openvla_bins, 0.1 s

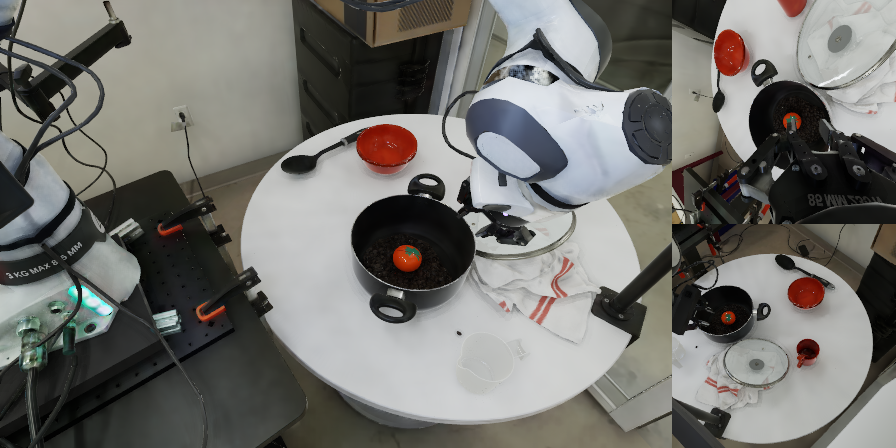R 235 -2 655, -12 24 96, 67 74 -10, 40. Camera 690, -3 -66 -75

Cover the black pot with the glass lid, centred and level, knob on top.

141 135 130 146 142 145 114
